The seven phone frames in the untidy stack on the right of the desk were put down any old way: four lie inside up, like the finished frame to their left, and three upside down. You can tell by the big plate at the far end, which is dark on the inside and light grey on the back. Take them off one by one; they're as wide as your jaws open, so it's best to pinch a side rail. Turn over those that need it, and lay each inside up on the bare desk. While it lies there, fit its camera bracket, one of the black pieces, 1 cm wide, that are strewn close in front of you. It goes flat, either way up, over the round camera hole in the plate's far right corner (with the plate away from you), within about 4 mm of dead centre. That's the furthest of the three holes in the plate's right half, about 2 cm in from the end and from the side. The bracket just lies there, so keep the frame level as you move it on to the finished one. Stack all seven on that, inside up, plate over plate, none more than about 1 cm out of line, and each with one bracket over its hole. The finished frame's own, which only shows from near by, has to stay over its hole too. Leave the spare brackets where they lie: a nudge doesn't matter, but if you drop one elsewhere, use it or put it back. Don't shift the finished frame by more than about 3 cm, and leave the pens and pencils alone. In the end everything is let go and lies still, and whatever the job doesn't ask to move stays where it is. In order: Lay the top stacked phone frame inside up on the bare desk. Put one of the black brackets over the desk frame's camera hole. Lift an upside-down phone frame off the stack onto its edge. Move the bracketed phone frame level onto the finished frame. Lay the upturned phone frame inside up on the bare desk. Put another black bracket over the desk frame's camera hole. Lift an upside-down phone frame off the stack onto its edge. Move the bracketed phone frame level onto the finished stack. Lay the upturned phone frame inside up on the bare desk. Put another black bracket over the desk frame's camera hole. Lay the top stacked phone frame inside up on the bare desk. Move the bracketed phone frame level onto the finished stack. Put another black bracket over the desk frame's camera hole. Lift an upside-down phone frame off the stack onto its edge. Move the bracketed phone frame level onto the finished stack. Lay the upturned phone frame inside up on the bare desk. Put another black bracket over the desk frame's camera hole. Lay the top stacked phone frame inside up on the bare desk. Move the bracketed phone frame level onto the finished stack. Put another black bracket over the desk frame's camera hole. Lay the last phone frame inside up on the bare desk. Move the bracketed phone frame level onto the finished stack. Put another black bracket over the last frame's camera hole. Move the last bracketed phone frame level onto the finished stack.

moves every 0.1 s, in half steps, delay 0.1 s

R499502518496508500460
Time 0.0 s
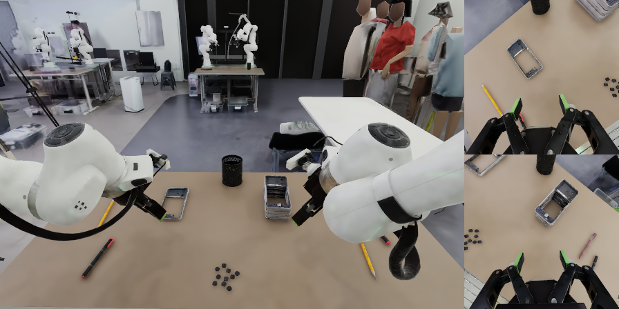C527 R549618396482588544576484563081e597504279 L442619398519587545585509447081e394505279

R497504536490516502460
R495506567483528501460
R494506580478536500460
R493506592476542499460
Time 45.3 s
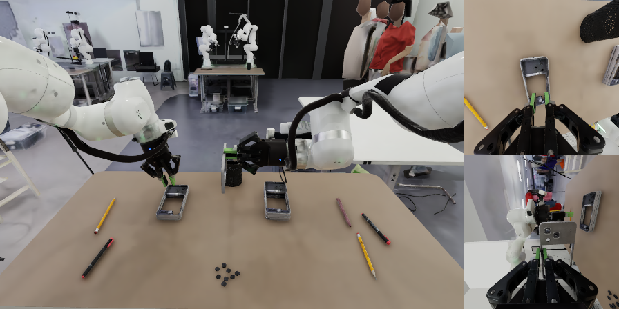C527 R493584423400500501500600500005e603521330 L448622438532595500595468499018e400521328

L551474477501500450500
L550476475502500452500
L551476477500500452500
L551476477500500452500
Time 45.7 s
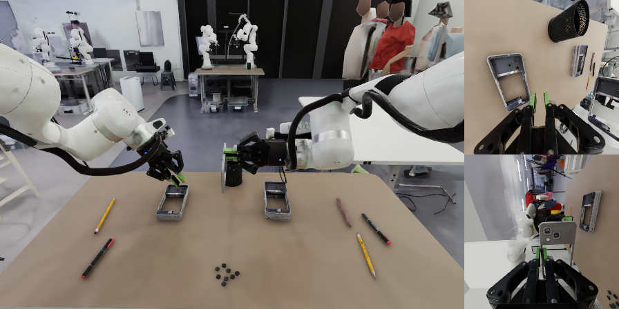C527 R493584423400500501500600500005e603521330 L457617434560580500580440499018e396519326

L551474477500500452500
L551476477501500450500
L549476477501500450500
L548474480499500451500
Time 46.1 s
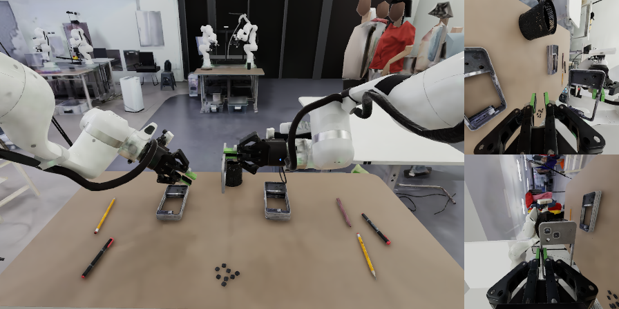C527 R493584423400500501500600500005e603521330 L468612430584555499555416499018e393520326

L547474478500500452500
L550474479500500452500
L545478479501498456500
L541478483500498459500
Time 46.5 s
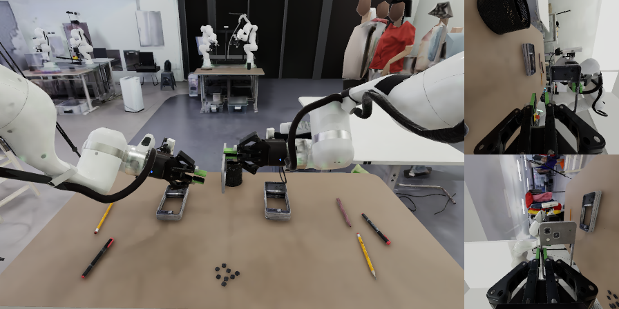C527 R493584423400500501500600500005e603521330 L479606425598519499519402500018e389523331

L530482488500498470500
L520488490502500478500
L512492493501500487500
L508494494499500492500
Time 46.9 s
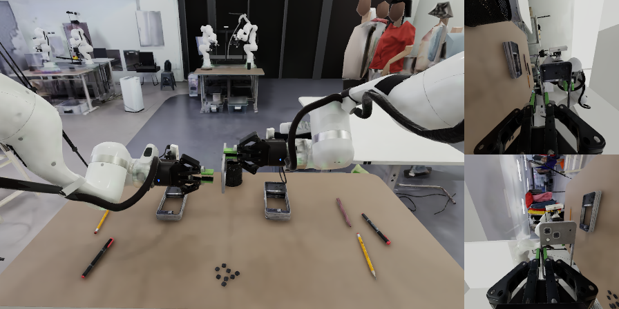C527 R493584423400500501500600500005e603521330 L484603423600502499502400500018e387526335

L504498498
hold
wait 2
L517496499501500497500
L534494499
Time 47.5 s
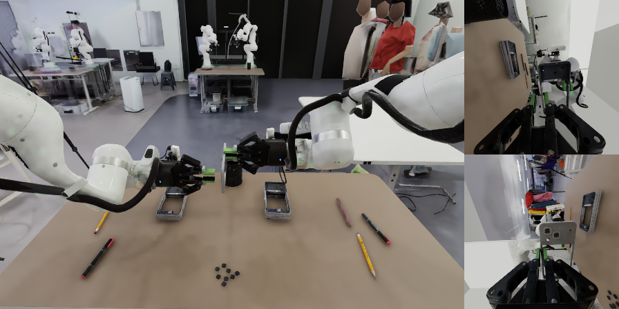C527 R493584423400500501500600500005e603521330 L485603422600500499500400500018e387527335

L541498500
L531500502
L516500502
L510502502
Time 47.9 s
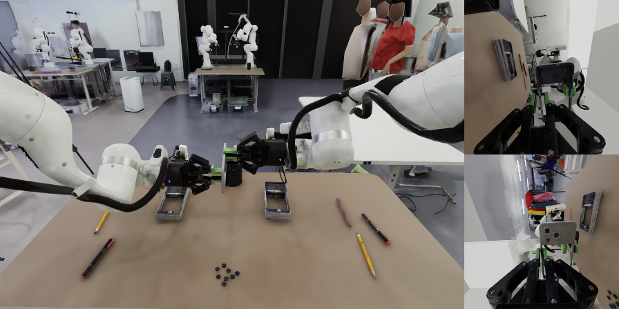C527 R493584423400500501500600500005e603521330 L492602422600500499500400500018e389528336

L505502502500500500482
L505502502500500500482
L501500502500500500485
L500500500500500500493
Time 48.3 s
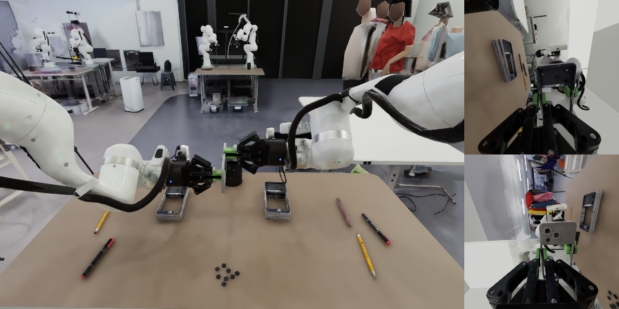C527 R493584423400500500500600500005e603521330 L492602422600500499500400500006e389528336

R499502498500500500514 L500500500500500500495
R499502498500500500511 L500500500500500500495
R502502499500500500511 L500498500500500500495
R507498501
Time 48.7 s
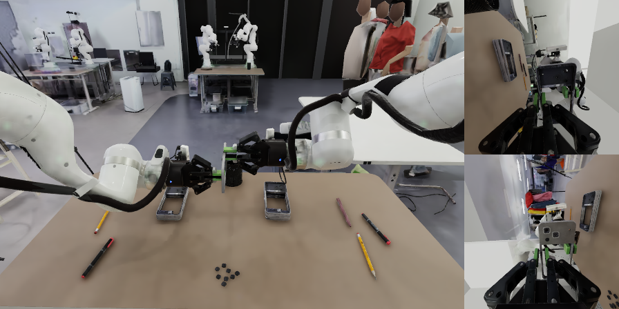C527 R493584422400500500500600499015e603521330 L492602422600500499500400500005e389528336

R522498502 L480502500500500504495
R534498499 L461506499499500509495
R550508496498502490500 L465518493500500526495
R559518495493504479500 L488528486499500539495
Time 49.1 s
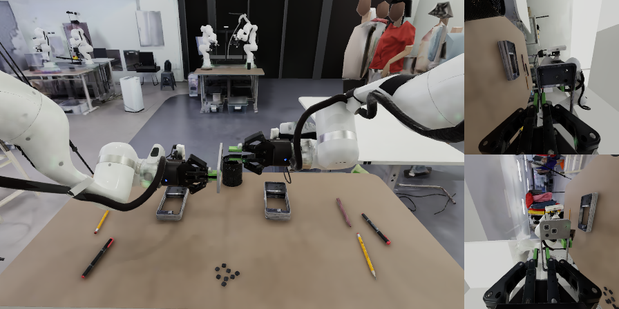C527 R499585423400502501502600499016e603520328 L486604422600507499507400500005e390525333

R541528494491508463500 L506532484499498550495
R519536494490510454500 L502532484500498552495
R506542493490510450500 L490536487499498550495
R511544495488510451500 L491536489499498550495
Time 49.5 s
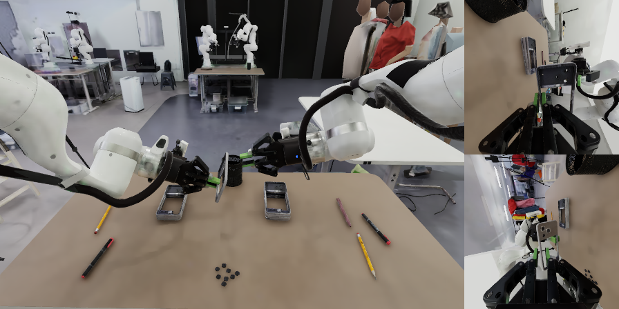C527 R505591423404528506527596493016e600515321 L487609420592538500538408500005e396519325

R520544500489510453500 L495536489499498550495
R517544499489510453500 L495534487498498553495
R514544496488512451500 L493536488498498553495
R515542494488512451500 L491536489500498552495
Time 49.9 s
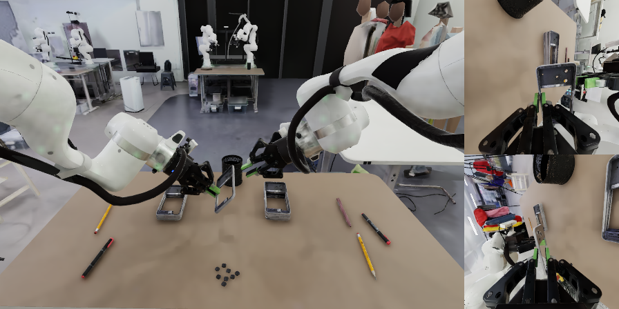C527 R508602422423563509561577481016e595512315 L486617417569572501572431502005e402516319

R510544483488510451500 L491534489499498550495
R509546475488510451500 L489532489500498552495
R501548450490512450500 L491530493500498552495
R495550431490512450500 L493532494500498552495
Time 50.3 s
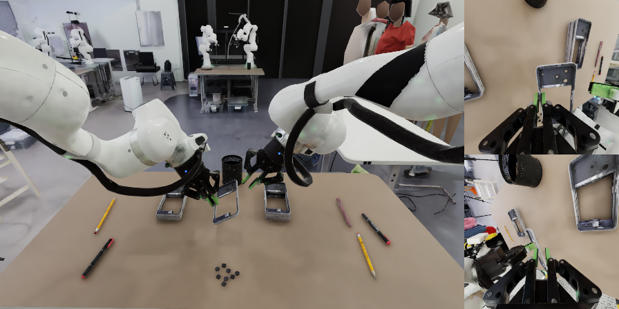C527 R510610418446584508579554471016e591511313 L485623414543590501590457502005e407515318

R484548403492510454500 L493534494500498552495
R476544391491510458500 L490532496502496551495
R471538382493508468500 L494540496501498539495
R469532383496508474500 L496554500501498528495
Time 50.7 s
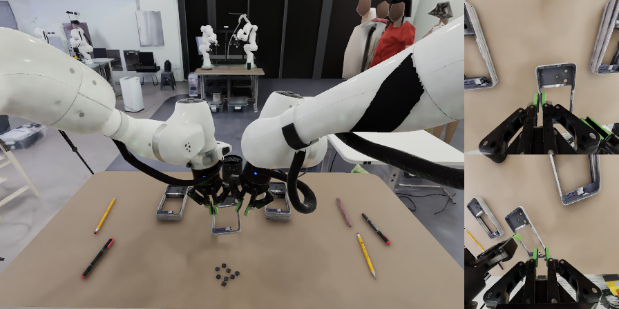C527 R505620397475597504590525463016e586510307 L484630412509600502599490504005e413518321

R469530383497506477500 L493554505500498515495
R466530382497506477500 L496540506500500506495
R466528386496506480500 L499516503
R471528393496506480500 L497514503
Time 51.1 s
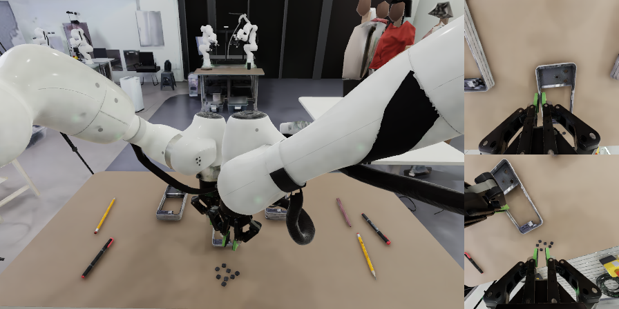C527 R497627372491600501591509459016e582508301 L484639412500600501600500504005e417522325

R482530430496504486500 L500510500
R488536460499502492500 L501508502
R499534492
R499526498
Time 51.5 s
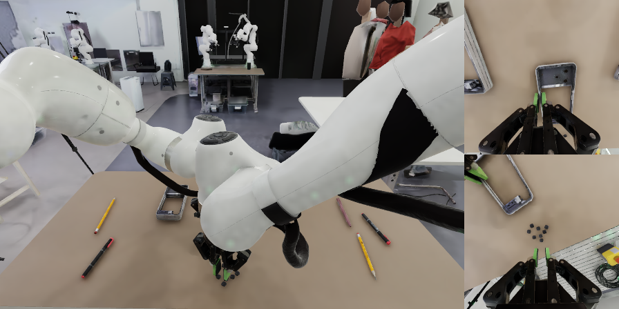C527 R493633359500600499590500457016e580509301 L483641412500600501600500504005e417523326

R500508500
hold
hold
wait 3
R500516500 L500500500500500500514
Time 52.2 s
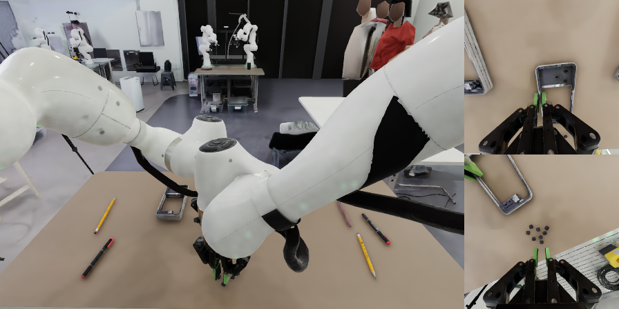C527 R493635358500600500590500457016e579510303 L483641412500600501600500504005e417523326

R499532498 L500500500500500500513
R497538499 L500500500500500500512
R498530501
R499516503 L498476501
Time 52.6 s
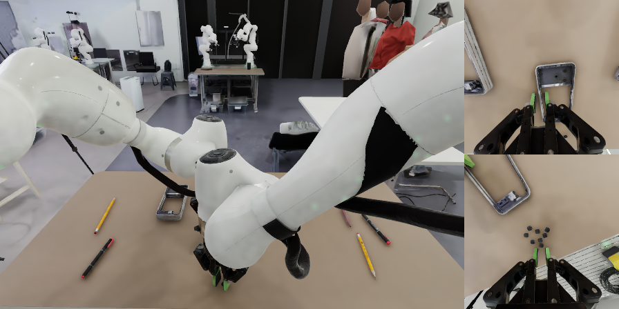C527 R493641358500600500590500457016e578511306 L483641412500600501600500504018e417523326

R499512498 L496454502499500503500
R500510500 L462446522
R500508500 L431456542498504501500
R498506501 L402480562
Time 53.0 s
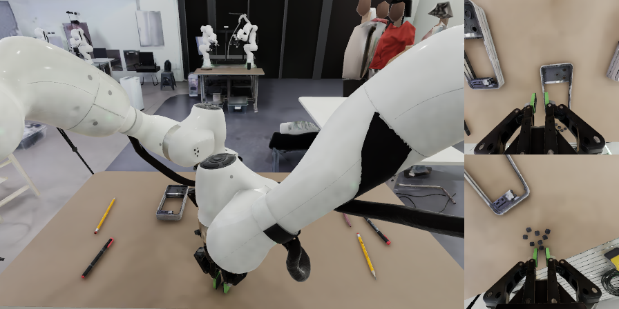C527 R493643358500600500590500457016e577512307 L479633415498600502600502504017e416521324

R498506501 L399486564
R498504501500500500484 L412488558499504498500
R500502500500500500484 L419490555
R500504500500500500486 L439494541
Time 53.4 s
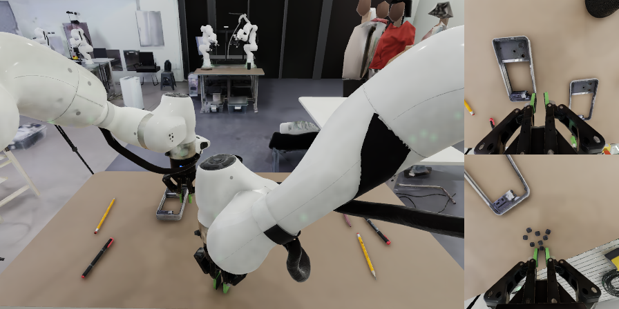C527 R493643358500600500590500457012e577512307 L458630428499600502600501502017e410521326

R502504499500500500491 L458494528
R502484499500500500492 L480496515
R502464499500500500492 L487498510
R501450497 L493500505
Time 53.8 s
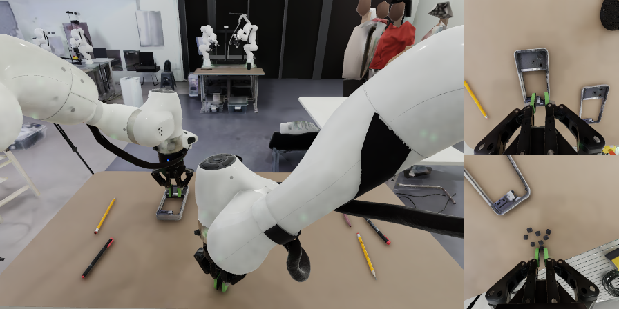C527 R493642359500600501590500457009e577511306 L449629434499600502600501501017e408522328

R500450496
R501470497
R501482502
R500492500
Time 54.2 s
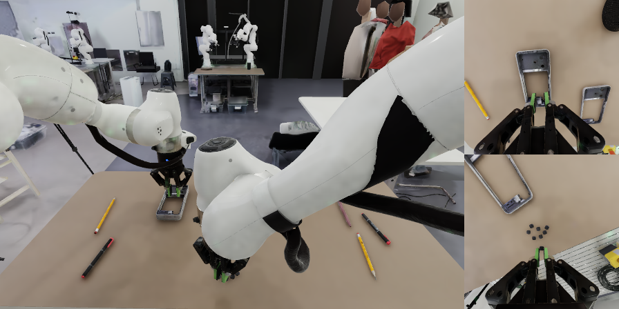C527 R493634358500600501590500457009e579509301 L449629434499600502600501501017e408522328

R499496498
R499496498
hold
hold
hold
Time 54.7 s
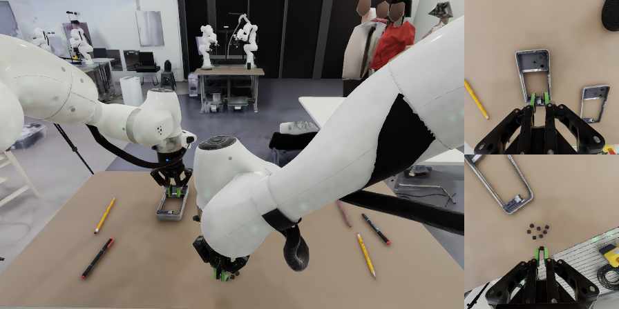C527 R493633358500600501590500457009e579509301 L449629434500600502600500501017e408522328

hold
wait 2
R503500523498502501492
R503500544498504501491
R504502583499506498492
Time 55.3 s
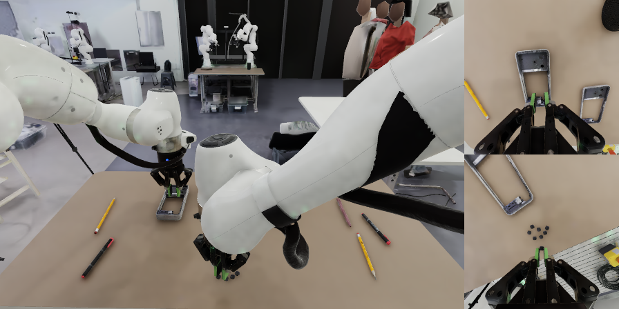C527 R493633361499600500590500456009e579510303 L449629434500600502600500501017e408522328

R504506602499508498492
R505504621499510498492
R506504625500510500491
R504502624502508499492
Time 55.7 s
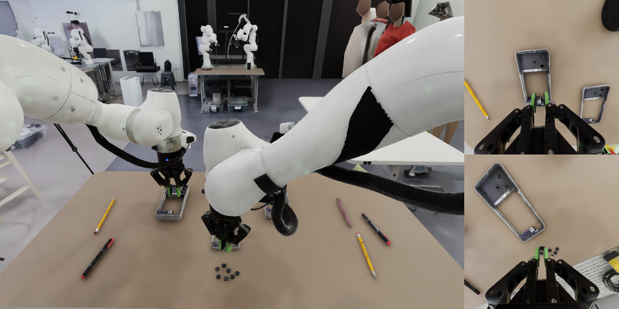C527 R495633382500600499587500450009e578515314 L449629434500600502600500501017e408522328

R505502621501508497492
R504502615499510498492
R502504610499508498492
R501504580500506500492
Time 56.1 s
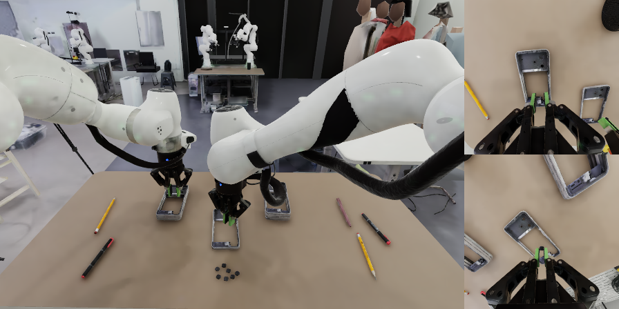C527 R496633407499600499583500444009e575523327 L449629434500600502600500501017e408522328

R500502558
R500500532
R500502522501502497492
R499506509
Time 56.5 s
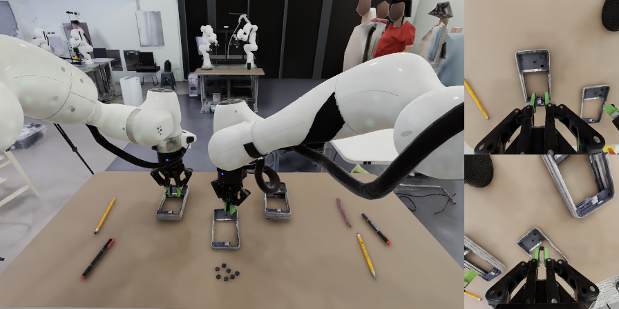C527 R497633418499600499582500442009e573529333 L449629434500600502600500501017e408522328

R498504505
hold
hold
R501504502
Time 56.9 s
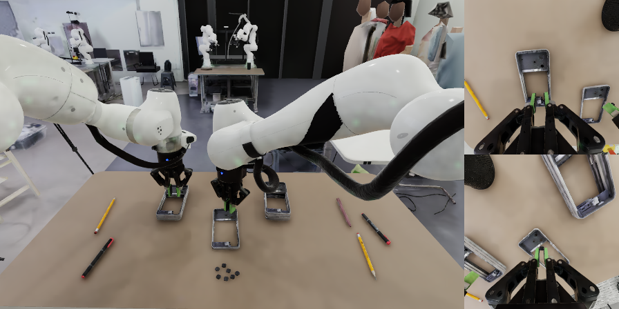C527 R497633418500600499581500442009e573530333 L449629434500600502600500501017e408522328

R501504502
hold
hold
hold
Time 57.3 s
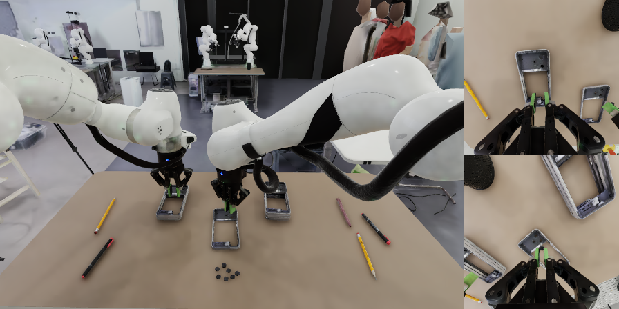C527 R497634419500600500581500442009e572531334 L449629434500600502600500501017e408522328

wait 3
R499514518
R498528538
R497540536
R498536520
R499518503
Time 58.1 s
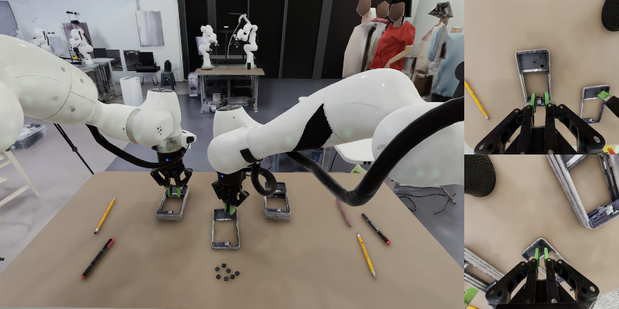C527 R497640424500600500581500442009e571536338 L449629434500600502600500501017e408522328

R500510500
R503510501
R500508500
R500504500500498500514
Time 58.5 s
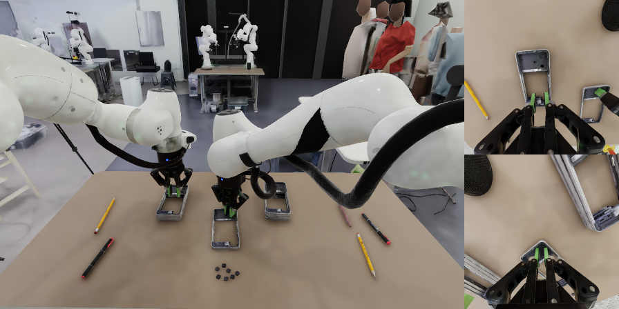C527 R497642425500600500581500442009e570537338 L449629434500600502600500501017e408522328

R500502500500498500505
R500502500500498500505
hold
R501478497
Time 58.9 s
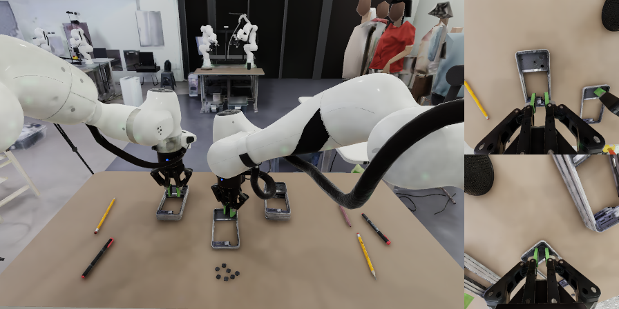C527 R496642425500600500582500442013e570536338 L449629434500600502600500501017e408522328

R501454497
R526426506500492500505 L517502489
R553420513500484500505 L534504477
R594456528500474500500 L560508458
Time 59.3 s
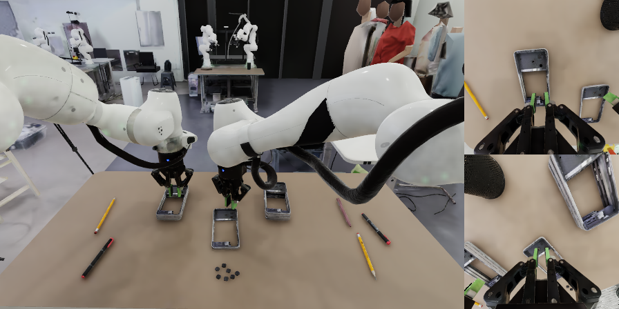C527 R500632426501600501584500446017e572533336 L451630433500600501600500501017e408522328

R614490535502466499500 L574508448502496499500
R622508538503464501500 L586512441
R620500539503462501500 L589512439503496501500
R611492532503464501500 L579512446
